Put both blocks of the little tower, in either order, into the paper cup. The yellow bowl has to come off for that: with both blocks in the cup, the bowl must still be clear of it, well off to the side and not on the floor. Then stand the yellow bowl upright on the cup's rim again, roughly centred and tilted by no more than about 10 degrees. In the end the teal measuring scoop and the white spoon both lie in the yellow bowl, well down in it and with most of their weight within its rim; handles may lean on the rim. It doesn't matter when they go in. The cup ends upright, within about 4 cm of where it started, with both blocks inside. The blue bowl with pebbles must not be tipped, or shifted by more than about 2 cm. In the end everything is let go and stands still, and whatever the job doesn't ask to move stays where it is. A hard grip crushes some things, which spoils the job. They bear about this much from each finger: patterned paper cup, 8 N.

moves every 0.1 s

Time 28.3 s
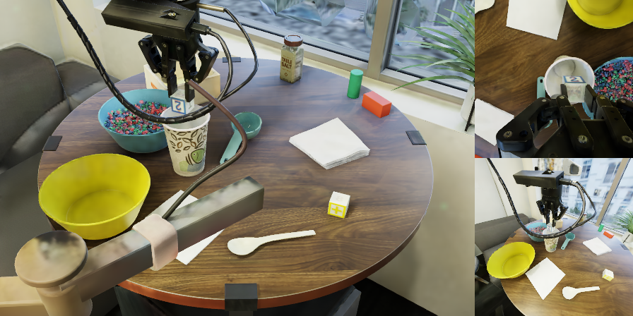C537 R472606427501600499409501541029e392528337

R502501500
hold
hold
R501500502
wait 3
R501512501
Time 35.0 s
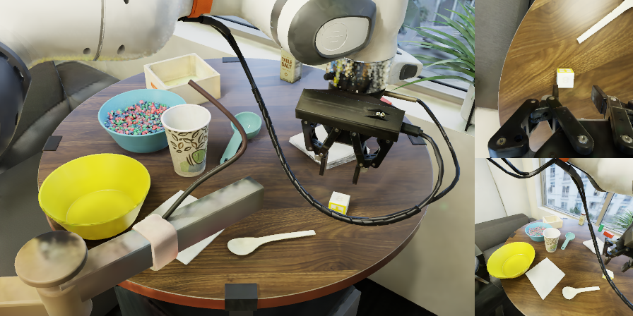C537 R537626397499600501408499539050e429554346

R505500501
R505500500
R504500500
R502500500
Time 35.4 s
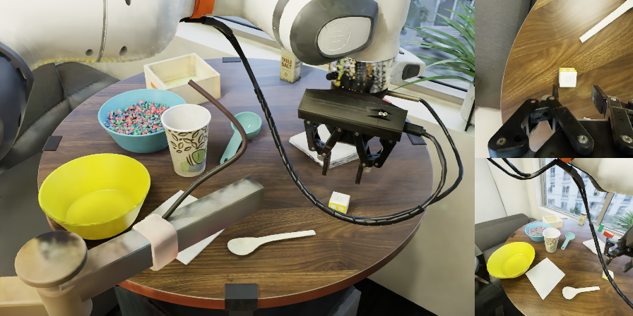C537 R538626397500600500408500540050e429555346

hold
hold
hold
hold
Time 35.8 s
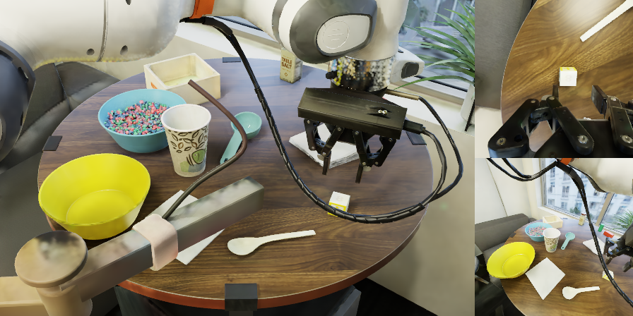C537 R538626397501600500408501539050e429556347

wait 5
R500513499
R501525498
R502535498
R503540499
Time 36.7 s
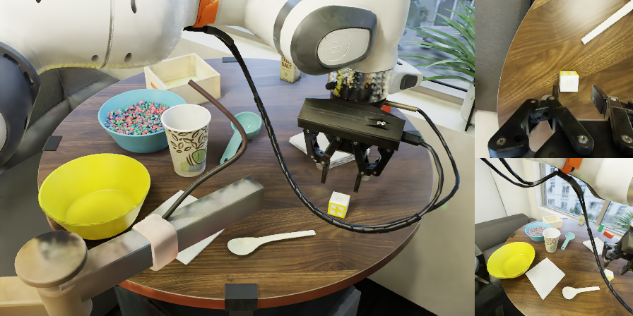C537 R538632397499600499408500540050e430557347

R503534499
R502526500
R501514500502499498490
R501506501502499498490
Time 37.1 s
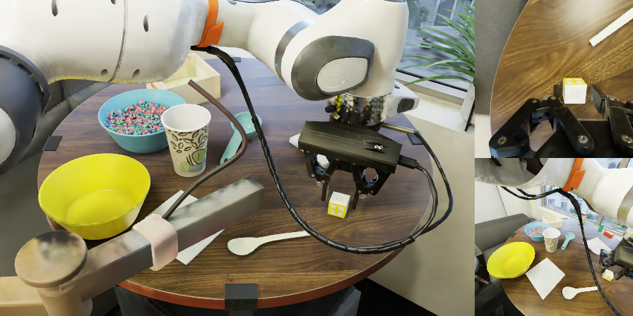C537 R538639396499600498408500540044e431558348

R500501501502499498493
hold
hold
hold
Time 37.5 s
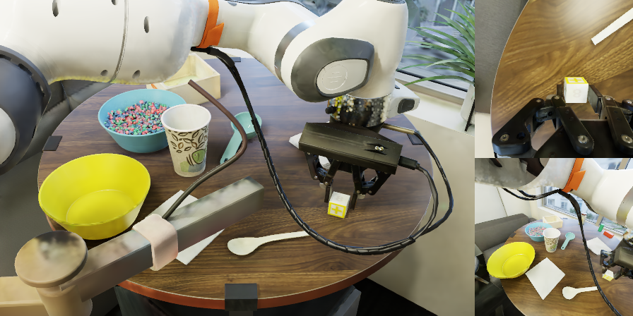C537 R539640397500600499408500540040e431558348

hold
R497499500
R496498500
R497498501
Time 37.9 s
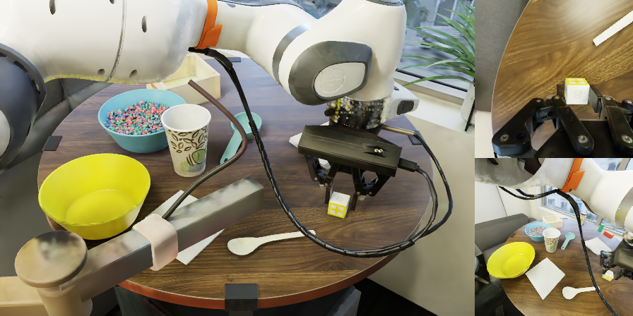C537 R539640396501600500408501539040e430557347

R497499502500500501460
R499500502500500500460
R500501501500500500463
R501502500500500500471
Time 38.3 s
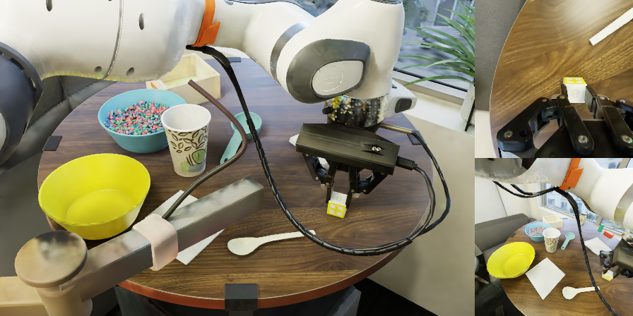C537 R538639397501600500408501539029e429556347

R501502500499501500471
R501501500499501500471
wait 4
R499487501499502500490
R496473502499504500490
R480457509499507500490
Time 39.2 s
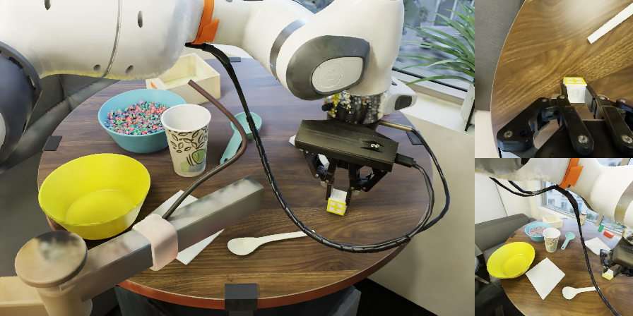C537 R538637398501600501409501541029e428555347

R465445514499510501490
R455447516499510501490
R452456514498510501490
R452467509498509501490
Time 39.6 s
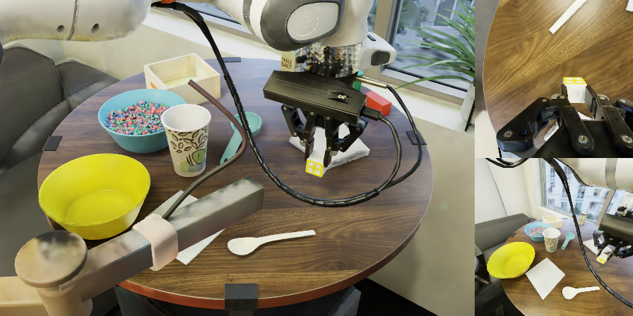C537 R527622406501600502413500550029e422548347

R462480501497507501490
R463484500497506500490
R461484501497506500490
R458482505498507500490
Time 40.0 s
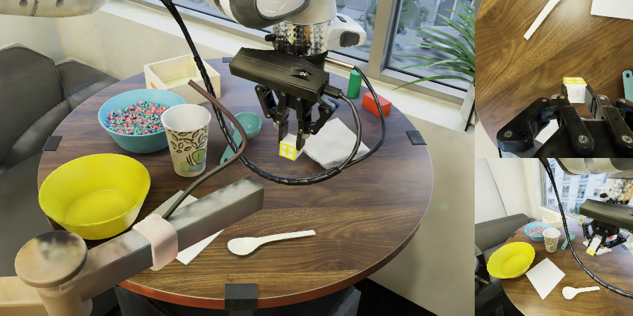C537 R517618410500600501417499555029e415542346

R465483503498506500490
R464483503498505499490
R463483504498505499490
R459483506498506499490
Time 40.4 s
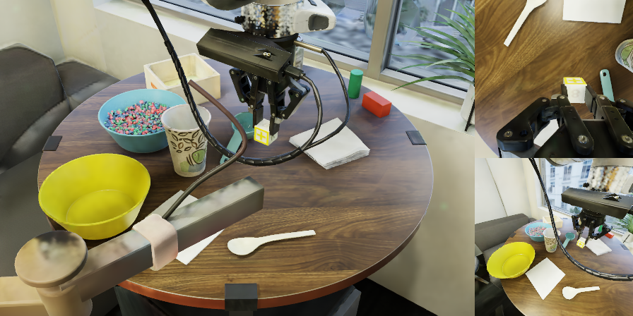C537 R506613414500600501420500559029e408538345

R465485504499505499490
R464485505499505499490
R462485506499505499490
R459485508499506499490
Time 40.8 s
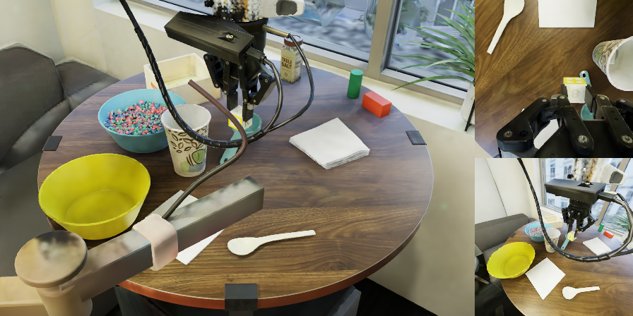C537 R495609419500600501423499563029e403534343

R466487506499505499490
R465488506499506499490
R467489505499507499490
R468490505498507499490
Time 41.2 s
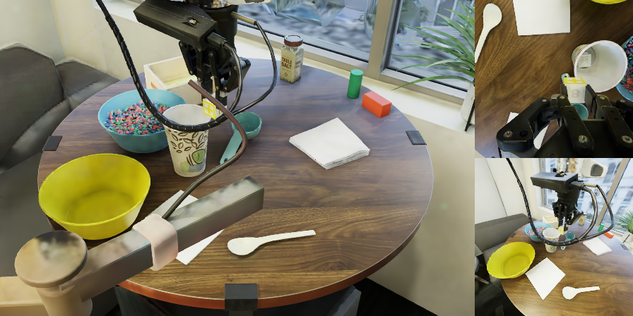C537 R485606424500600501426499568029e398531341

R472491504498506499490
R476492502498505499490
R485494498499504499490
R488497496499504499490
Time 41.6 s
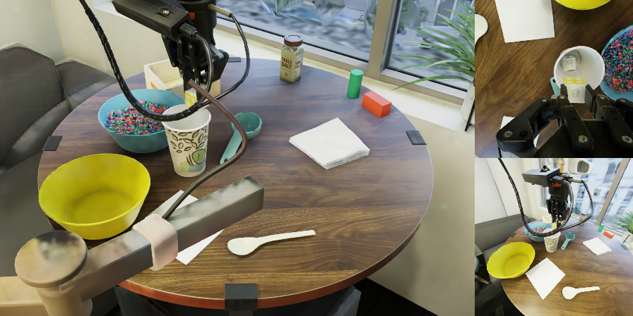C537 R478605427500600501430499571029e395530339

R490499495499504499490
R490501497499503499490
R491501498499503499490
R492501499499503498490
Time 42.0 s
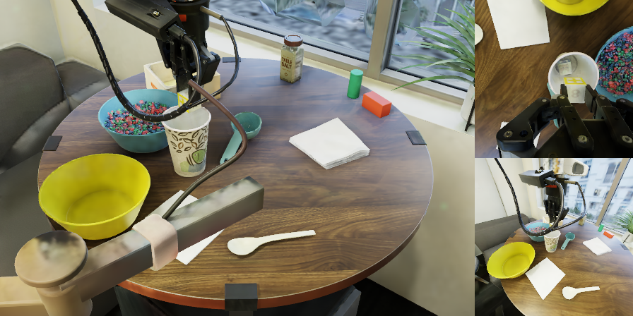C537 R475606427499600500432499573029e394529339

R493500500499503498490
R493500500500503498490
R496499499
R498498498
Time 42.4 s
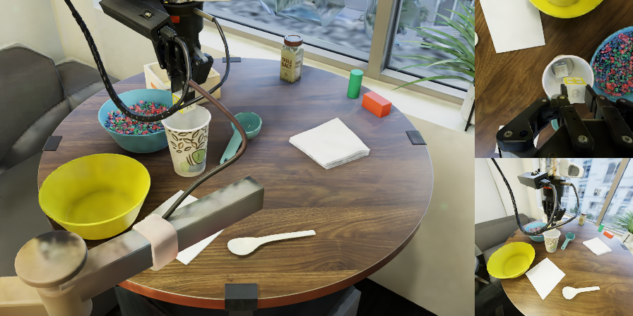C537 R472607428499600500433499575029e393529339

R500497497
R501496497
R501496497
R501497497
R501497497
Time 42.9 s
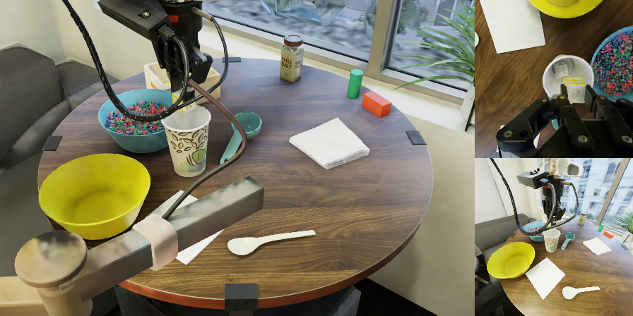C537 R472606427499600500434500575029e393529338

R500498498
hold
hold
hold
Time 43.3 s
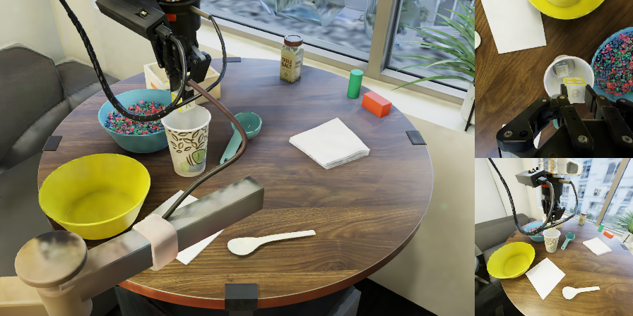C537 R472606427500600500434500575029e392528337

hold
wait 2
R501512499
R501523498
R501535498
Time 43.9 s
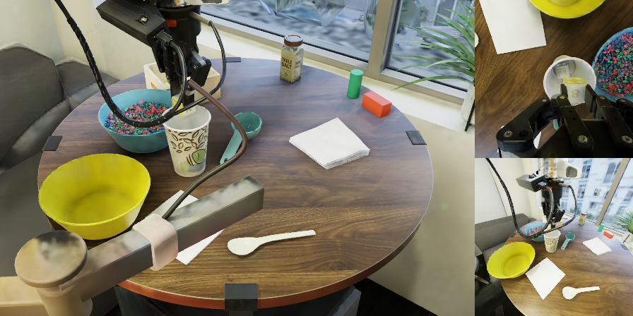C537 R472609427501600500434500575029e392528337

R501543498
R502541499
R502538500
R503529501
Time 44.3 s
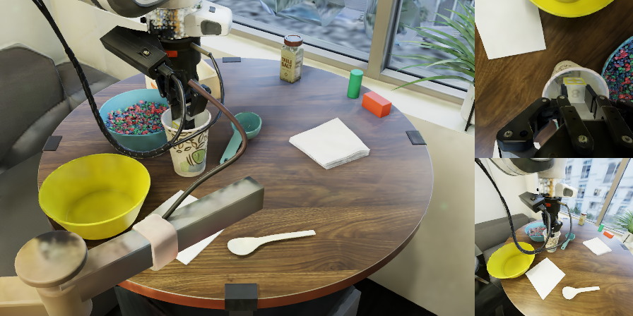C537 R472621426501600500434501575029e393529338

R503521501
R503512502
R503506502
R503503502
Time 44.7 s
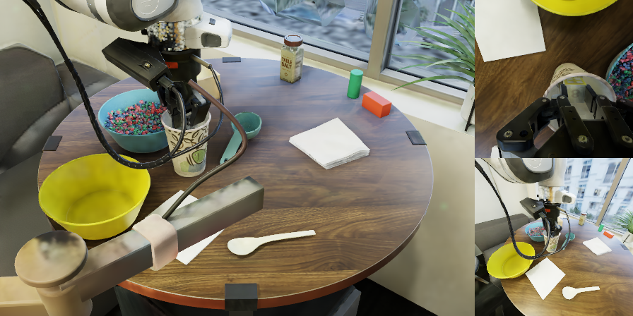C537 R472624426501600500434501575029e393529339

R503502502
R503502502
R503502502
R503502502500500500514
R503502502500500500507
R503501502500500500507
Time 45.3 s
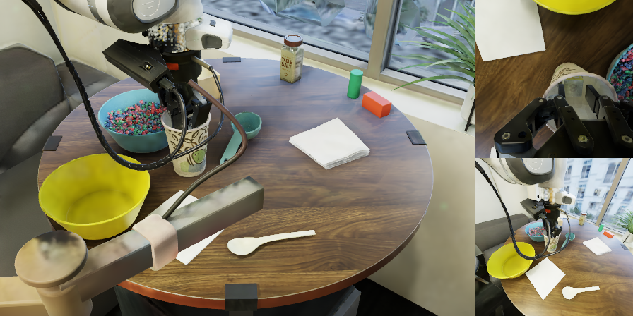C537 R472625426501600500434501575035e393529339

R502499501
R502499501
R502498501
R501499500
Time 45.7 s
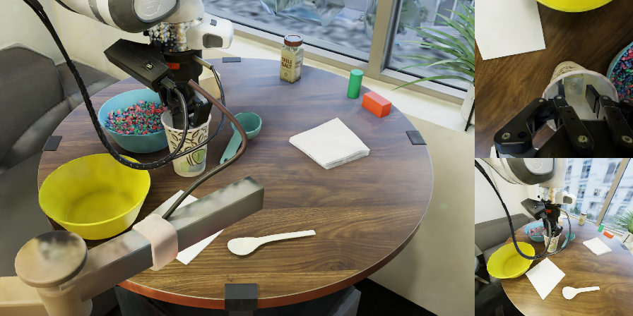C537 R473625427501600500434501575035e394530340

hold
hold
hold
R499486499
R499473499
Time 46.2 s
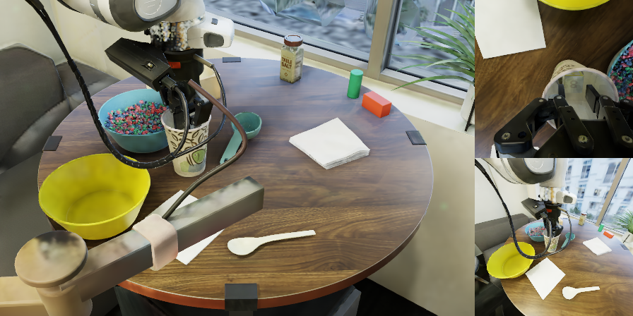C537 R473624427501600500434501575035e394530340

R504457492499503503500
R509445483498506505500
R518456473498509506500
R523472467498511506500
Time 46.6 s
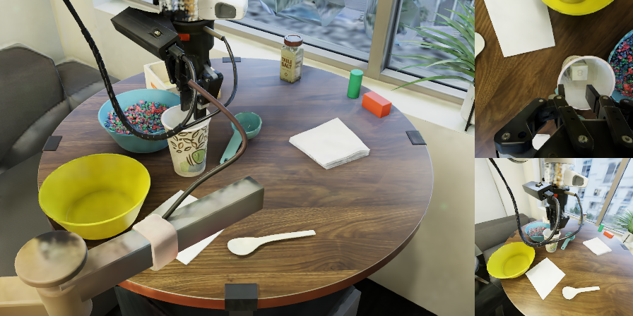C537 R478611422499600498438501579035e395530339

R525489465498512507500
R515498476498509506500
R516505478498508505500
R518508478498507505500
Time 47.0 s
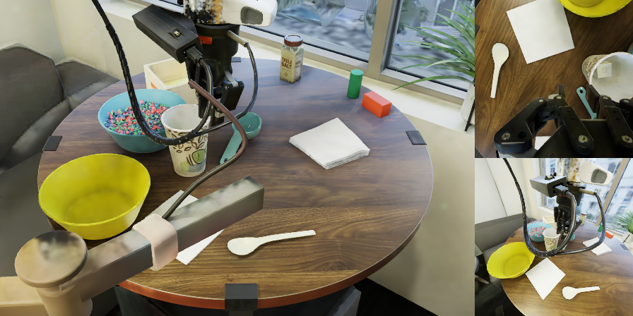C537 R485610412494600496446500584035e397530338

R523510474499507505500
R517507480499506504500
R519507479500505504500
R519508477499504505500
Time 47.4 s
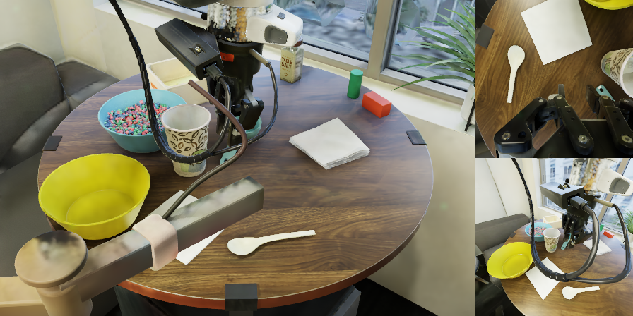C537 R493613404492600495452501588035e401532338

R523510473499505505500
R518508480500504504500
R519510480500504504500
R519512478500505505500
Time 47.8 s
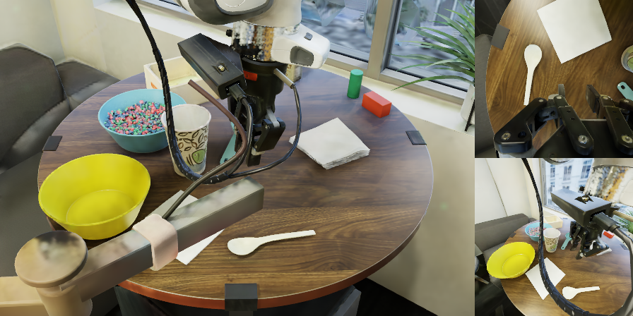C537 R500616396489599494457501590035e405533339

R523514474499506505500
R517510480500504504500
R517512481499505505500
R515513483499506505500
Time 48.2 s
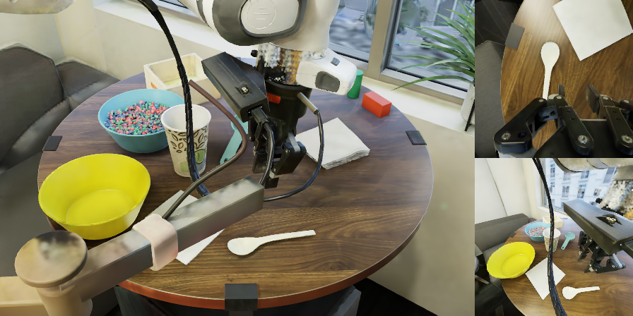C537 R506620388486599493462501592035e409536339

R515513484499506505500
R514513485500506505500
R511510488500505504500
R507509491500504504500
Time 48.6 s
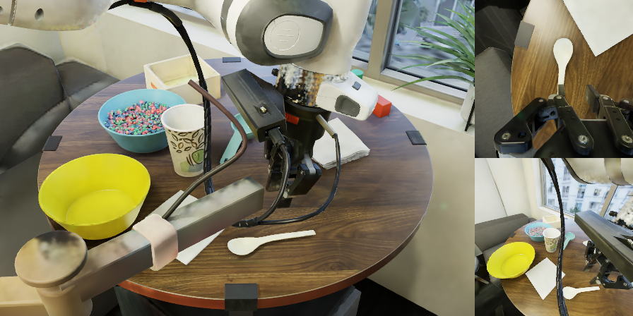C537 R511625382482598493467501595035e414539340

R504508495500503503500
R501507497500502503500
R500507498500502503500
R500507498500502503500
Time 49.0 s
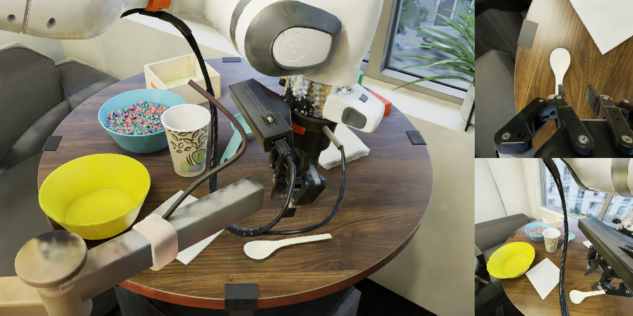C537 R512628381481598492469502595035e416540341

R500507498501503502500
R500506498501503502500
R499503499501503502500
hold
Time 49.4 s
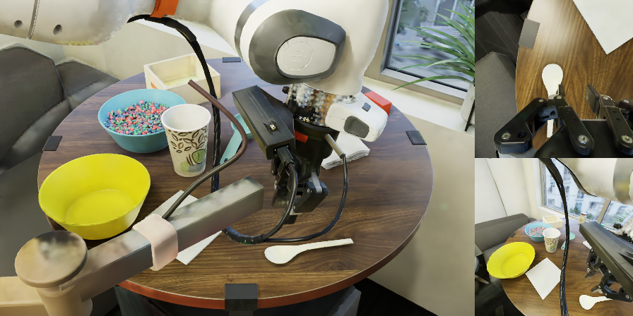C537 R512630379480598492470502595035e417541341

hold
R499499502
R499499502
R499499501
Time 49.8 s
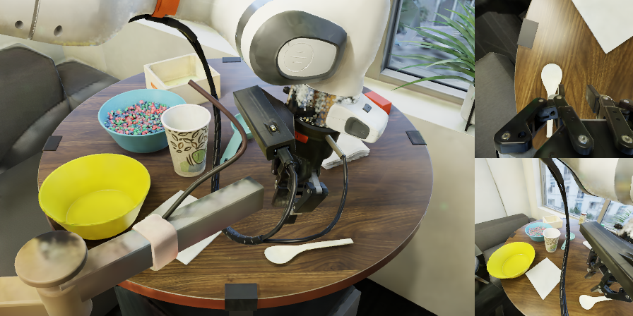C537 R513630380479598493471501596035e417541341

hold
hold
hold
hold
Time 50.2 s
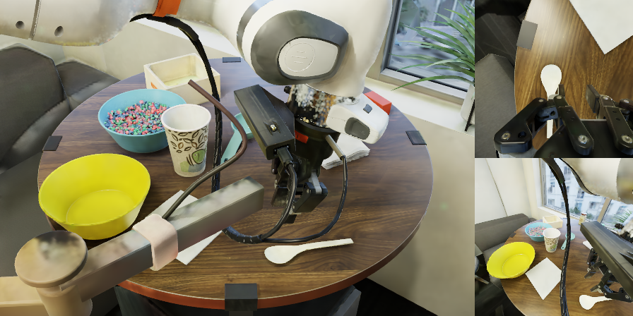C537 R512630380478597493472500596035e417541341

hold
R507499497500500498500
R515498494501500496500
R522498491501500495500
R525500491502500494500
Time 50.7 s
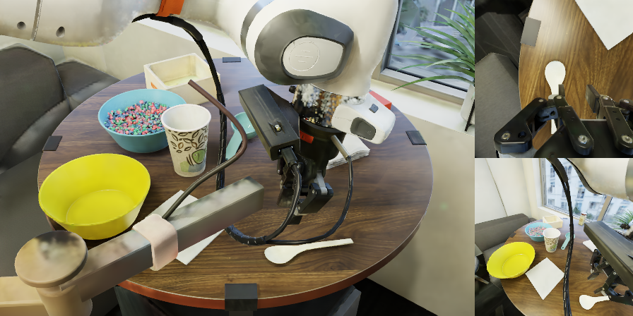C537 R515629378480598494473501596035e418542341

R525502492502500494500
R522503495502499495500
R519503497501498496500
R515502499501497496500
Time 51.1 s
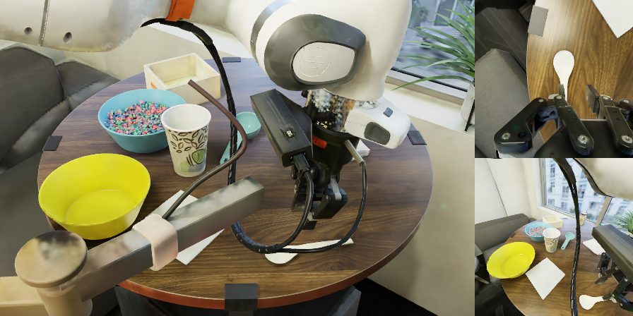C537 R520629376483598495476501597035e419543341

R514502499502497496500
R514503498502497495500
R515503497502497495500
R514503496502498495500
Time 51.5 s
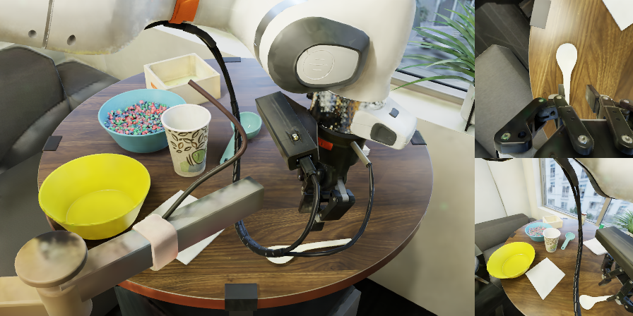C537 R523629375485599495476501597035e420543341

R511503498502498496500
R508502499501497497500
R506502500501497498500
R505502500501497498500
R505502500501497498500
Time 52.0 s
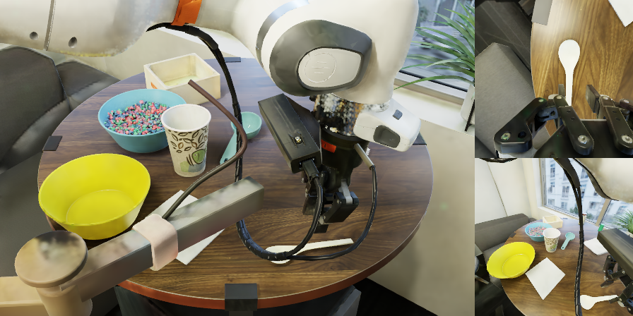C537 R524629375486599495476501597035e420544340

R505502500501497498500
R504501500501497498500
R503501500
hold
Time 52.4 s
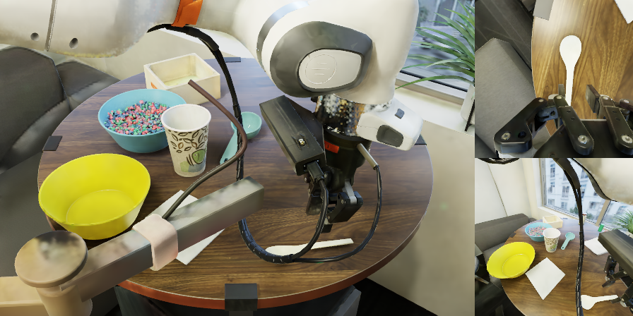C537 R525629375488599496473501596035e420544341

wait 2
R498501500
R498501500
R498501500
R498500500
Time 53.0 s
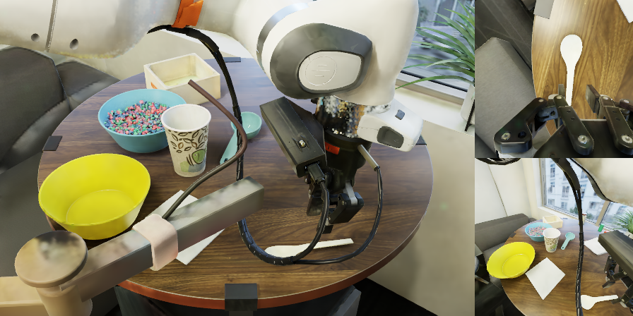C537 R525630375488599496473501596035e420544341

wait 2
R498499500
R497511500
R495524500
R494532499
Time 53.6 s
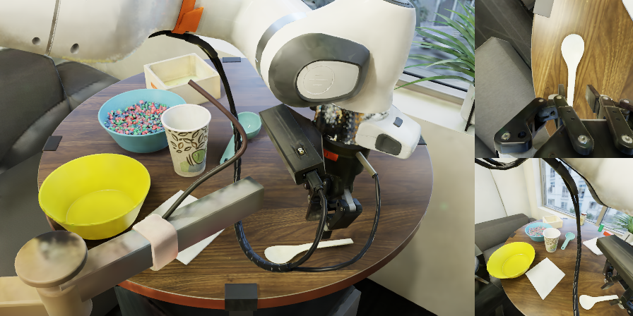C537 R525634374489599496473501596035e420544341

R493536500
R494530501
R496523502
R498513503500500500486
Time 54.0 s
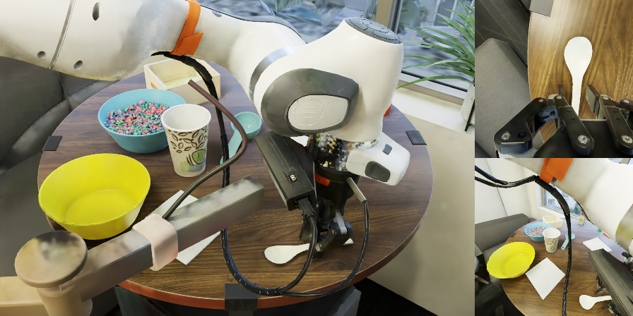C537 R524642373488599496474501596034e421544341

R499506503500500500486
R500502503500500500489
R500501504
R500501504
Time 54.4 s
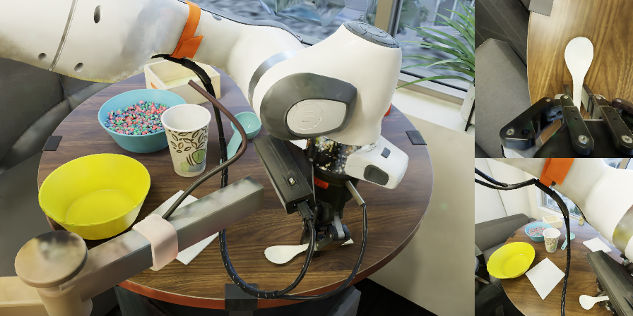C537 R523643373488599496474501596021e421544341

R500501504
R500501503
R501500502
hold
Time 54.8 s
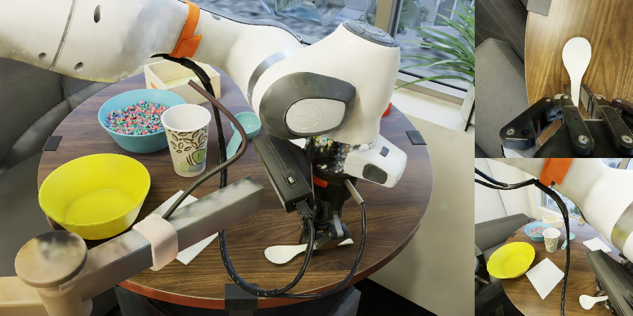C537 R523643374488599496473501596021e421544342

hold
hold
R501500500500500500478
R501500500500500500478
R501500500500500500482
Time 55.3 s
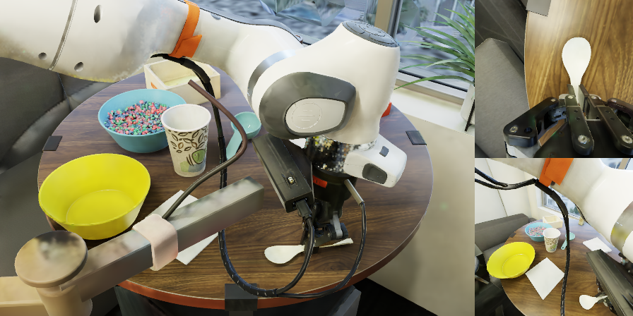C537 R523643374488599496473501596012e421544341

R501500500500500500488
R501500500500500500488
R501500500500500500488
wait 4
R498487500500500498490
R496473501501501497490
R477461505501501493490
